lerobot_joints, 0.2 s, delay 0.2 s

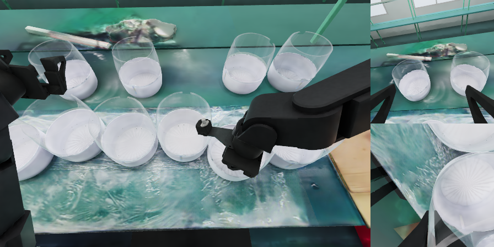R joints -80 31 115 -135 -89 -41 60, 328 -88 136, -15 8 -99, 87 -46 -17, 7. L joints 0 -24 17 131 22 -1 -56, 508 334 297, 97 5 -22, 2 -99 -16, 99. Torso joints 77. Base. Camera 219 23 524, 50 0 -87, -1 -100 -1
{"right_j1.pos": -80.3, "right_j2.pos": 30.7, "right_j3.pos": 115.5, "right_j4.pos": -134.9, "right_j5.pos": -89.3, "right_j6.pos": -41.4, "right_j7.pos": 60.2, "right_grip.pos": 7, "left_j1.pos": -0.1, "left_j2.pos": -24.5, "left_j3.pos": 16.5, "left_j4.pos": 130.6, "left_j5.pos": 21.6, "left_j6.pos": -1.3, "left_j7.pos": -56.4, "left_grip.pos": 99, "t1.pos": 76.8, "forward.pos": 0.0, "left.pos": 0.0, "turn_left.pos": 0.0}

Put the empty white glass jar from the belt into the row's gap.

{"right_j1.pos": -80.0, "right_j2.pos": 30.8, "right_j3.pos": 115.5, "right_j4.pos": -134.4, "right_j5.pos": -89.3, "right_j6.pos": -42.0, "right_j7.pos": 60.0, "right_grip.pos": 28, "left_j1.pos": -0.1, "left_j2.pos": -24.5, "left_j3.pos": 16.5, "left_j4.pos": 130.6, "left_j5.pos": 21.6, "left_j6.pos": -1.3, "left_j7.pos": -56.4, "left_grip.pos": 100, "t1.pos": 76.8, "forward.pos": 0.0, "left.pos": 0.0, "turn_left.pos": 0.0}
